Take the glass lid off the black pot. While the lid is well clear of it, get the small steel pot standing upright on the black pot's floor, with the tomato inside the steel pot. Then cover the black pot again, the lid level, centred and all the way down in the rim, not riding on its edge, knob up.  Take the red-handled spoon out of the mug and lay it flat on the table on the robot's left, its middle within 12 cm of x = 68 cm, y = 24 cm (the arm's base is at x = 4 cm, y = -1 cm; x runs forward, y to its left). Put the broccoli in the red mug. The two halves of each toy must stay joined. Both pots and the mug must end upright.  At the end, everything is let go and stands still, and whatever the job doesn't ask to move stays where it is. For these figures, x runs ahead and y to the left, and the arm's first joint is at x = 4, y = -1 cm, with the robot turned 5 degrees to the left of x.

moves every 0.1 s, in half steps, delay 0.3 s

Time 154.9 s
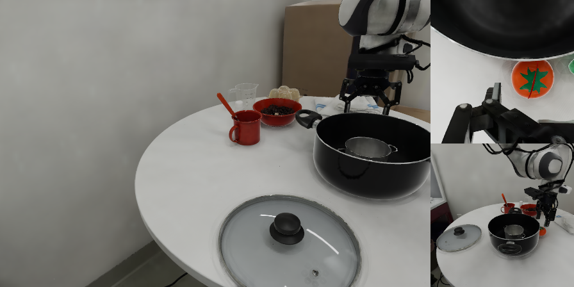C529 R597588429495599487412502548081e595468330

R501510514
R501510514
R501510514
R501510512
R500508507
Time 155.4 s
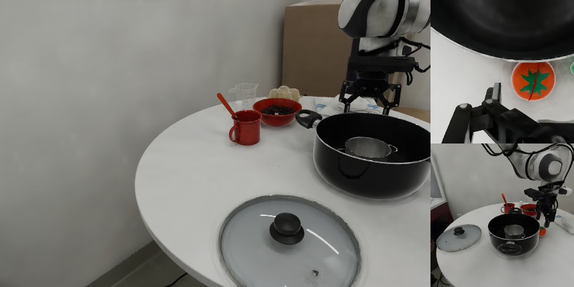C529 R597588429495599487412502547081e595469331

R501504504
hold
hold
hold
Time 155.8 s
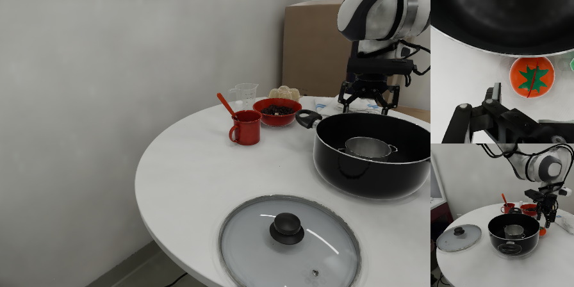C529 R597589430495599488412501547081e595470331

hold
hold
R503498498
R503498498
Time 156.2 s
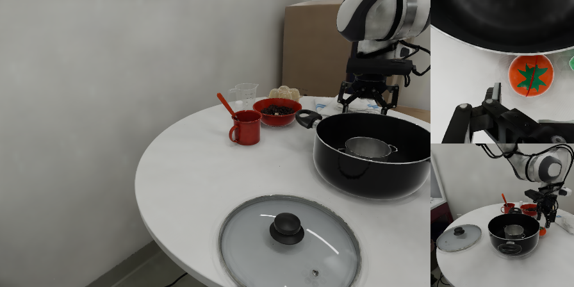C529 R596589431496599489412501547081e595470331

R503500498
R503500498
hold
R502502496494508499500
R502506496492516499500
R502510496486526501500
R500514497483534500500
R497516500481540502500
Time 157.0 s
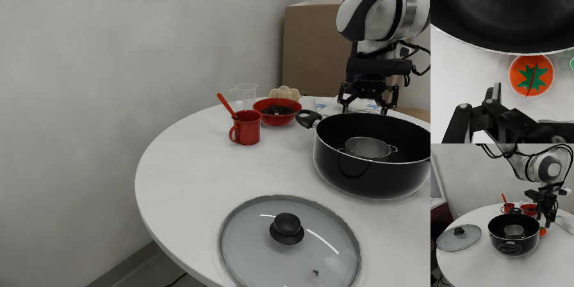C529 R597589430496599488412502548081e595471331

R494520502481542502500
R492524503485532504500
R494526505491522504500
R492526503494514505500
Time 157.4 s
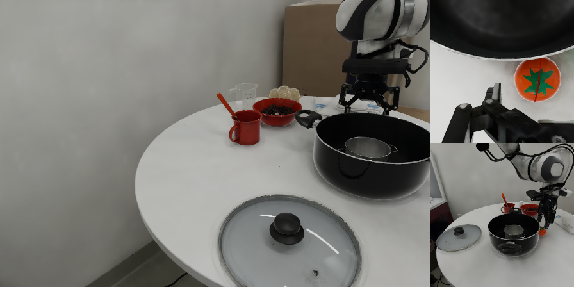C529 R598591429495598480421509561081e595475333

R493524500496512505500
R492522499496510505500
R490520500498510504500
R491518502498508504500
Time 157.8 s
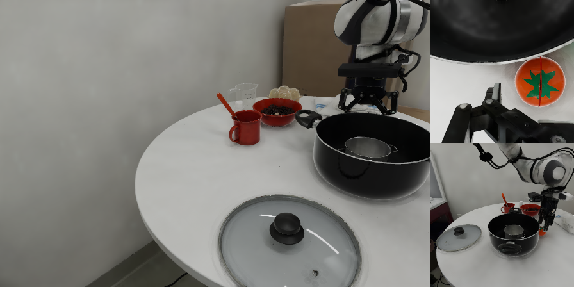C529 R598595429495597478424510564081e595479335

R492512503499508506500
R491508504499508506500
R492504506501508504500
R492502506501508504500
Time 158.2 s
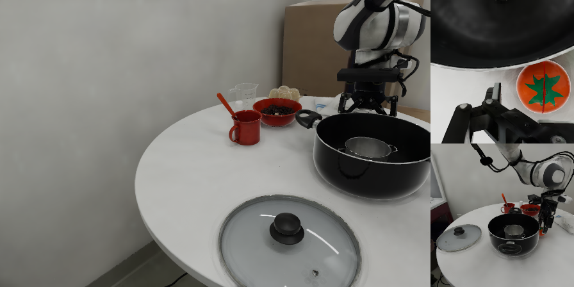C529 R598597428495597477424511564081e595480335

R492502506501508504500
R492502506501508504500
R494502505501508504500
R498504504
hold
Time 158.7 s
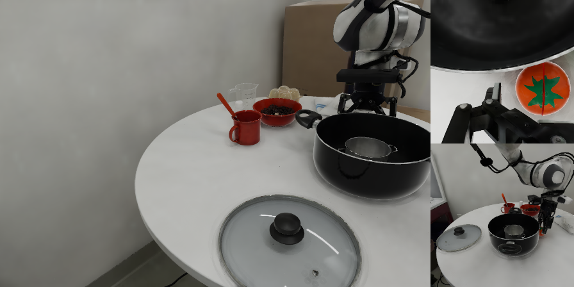C529 R597597428493597477425510565081e595481335

hold
hold
hold
hold
